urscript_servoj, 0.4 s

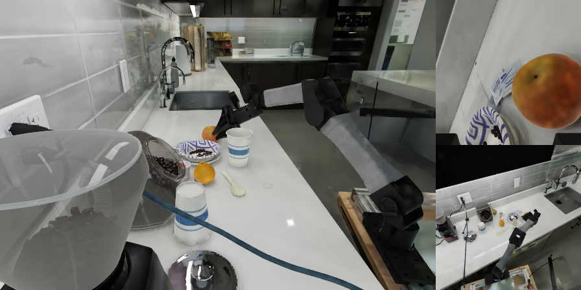R joints -53 148 130 -25 -49 28, 467 -390 55, 89 7 -45, -37 -48 -80, 27. Camera 342 484 420, 13 -90 -42, -99 -14 0
servoj([-0.9303, 2.5902, 2.2698, -0.4394, -0.8568, 0.4852])
rq_move(163)

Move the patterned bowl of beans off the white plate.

servoj([-0.9277, 2.6034, 2.2727, -0.4374, -0.8521, 0.4893])
